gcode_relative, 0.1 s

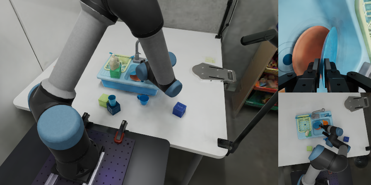R 609 -79 98, 42 57 -71, 42 57 70, 6. Camera -228 -294 792, 68 19 -71, 26 -96 0

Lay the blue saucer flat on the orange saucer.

G91 G1 X0.0 Y0.0 Z0.0 A-0.1 B-0.3 C0.0 S46.4
